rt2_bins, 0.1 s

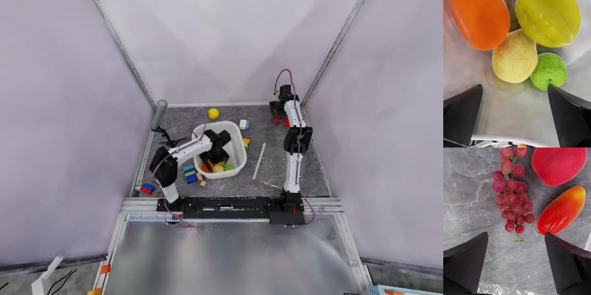R 562 -346 101, 49 -11 -87, 9 -98 17, 77. L 197 63 103, 1 5 -100, 57 -82 -4, 84. Camera -165 11 957, 49 3 -87, 1 -100 -3

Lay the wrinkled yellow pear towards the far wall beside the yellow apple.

0 128 128 130 128 128 128 23 128 128 128 128 128 128 0
